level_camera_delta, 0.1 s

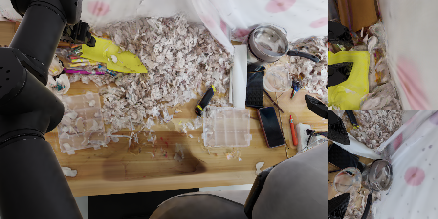R 643 629 253, -33 59 74, 91 1 40, 92. L -103 829 435, 11 96 24, 98 -7 -17, 30. Camera 860, 22 95 24, 98 -22 0

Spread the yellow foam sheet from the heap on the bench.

L500500500500500500495
